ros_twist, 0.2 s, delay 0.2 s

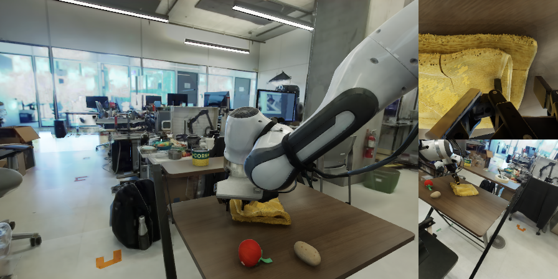R 792 186 22, 33 -18 -93, 47 88 0, 45. Camera 262 522 359, 90 -40 -18, -40 -92 3

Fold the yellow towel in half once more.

twist: {linear: {x: -0.001, y: 0.001, z: -0.004}, angular: {x: 0.00, y: 0.00, z: 0.00}}
gripper: {position: 0.040}
